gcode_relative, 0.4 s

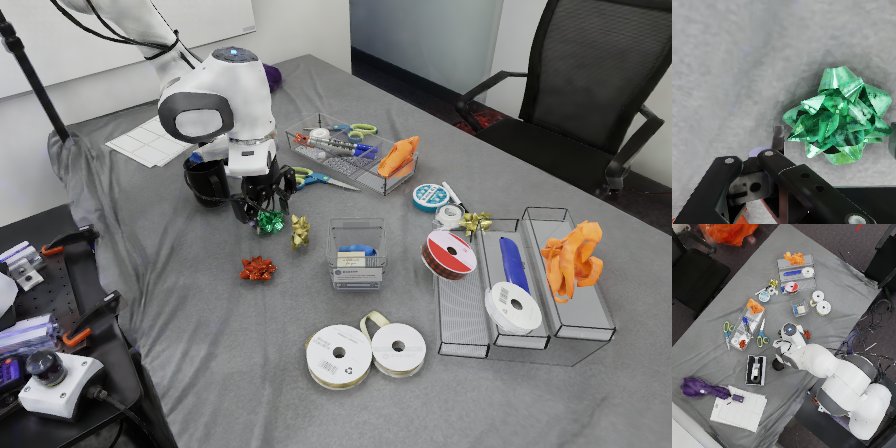R 517 -77 24, 0 0 -100, 99 17 0, 73. Camera 274 -721 606, 39 63 -67, 82 -57 -5

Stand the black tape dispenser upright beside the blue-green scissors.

G91 G1 X0.7 Y1.8 Z76.9 A-0.1 B0.1 C3.4 S73.2
